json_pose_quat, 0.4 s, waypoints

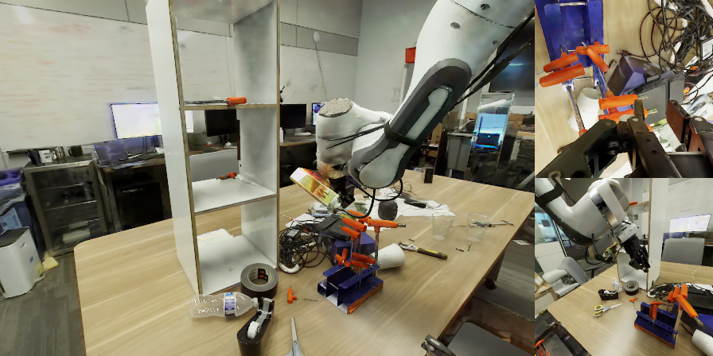R 555 -154 315, 30 -40 -87, 95 4 31, 23. Camera 75 429 627, 78 -55 -29, -58 -81 -1
{"arm": {"position": [0.555, -0.154, 0.315], "rotation": [0.255, 0.691, 0.676, -0.032], "gripper": 0.023}}

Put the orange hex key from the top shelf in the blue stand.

{"arm": {"position": [0.628, -0.073, 0.437], "rotation": [0.180, 0.814, 0.539, 0.121], "gripper": 0.024}}
